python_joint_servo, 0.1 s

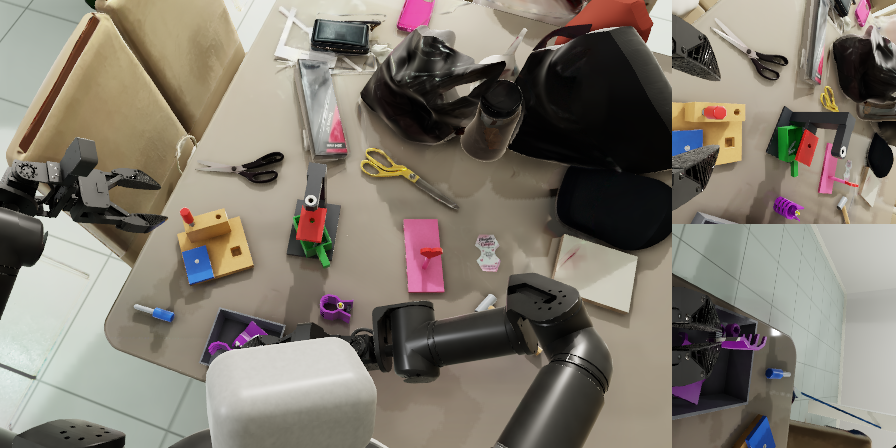R joints -81 -34 130 -115 -57 -11 -6, 257 131 56, 2 91 -42, 100 -3 0, 10. L joints -26 61 -11 -98 22 36 -73, 505 304 189, 29 -70 -66, -93 -38 0, 65. Camera 32 -48 1164, 42 2 -91, 7 -100 1
right.servo_j([-1.413, -0.602, 2.265, -2.005, -0.986, -0.197, -0.102])
right.gripper.move(0.010)
left.servo_j([-0.458, 1.060, -0.184, -1.718, 0.392, 0.632, -1.278])
left.gripper.move(0.065)

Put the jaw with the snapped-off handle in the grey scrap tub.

right.servo_j([-1.411, -0.603, 2.264, -2.007, -0.987, -0.195, -0.111])
right.gripper.move(0.023)
left.gripper.move(0.066)
